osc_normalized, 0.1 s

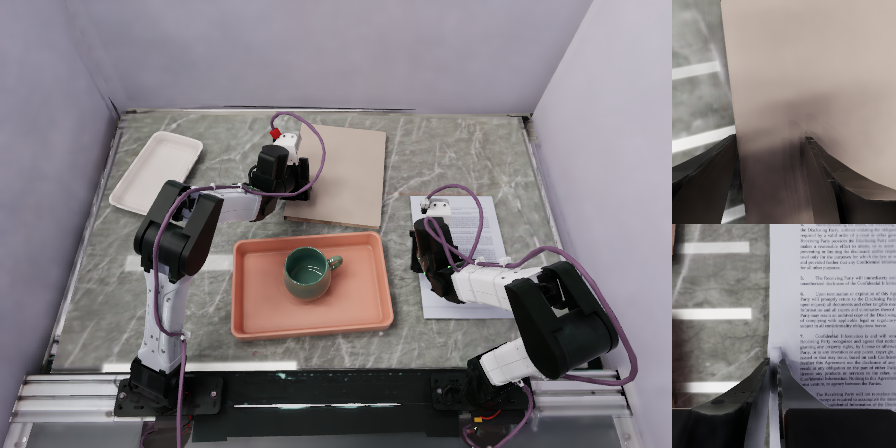R 308 -218 29, 76 -1 -66, -1 -100 1, 8. L 503 69 32, 77 -33 -55, -26 -94 20, 55. Camera -190 6 966, 52 -3 -85, -2 -100 2

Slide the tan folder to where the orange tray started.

[0.001, -0.007, 0.066, 0.005, -0.002, -0.001, 1.00, 0.000, 0.000, 0.000, 0.000, 0.000, 0.000, -0.25]
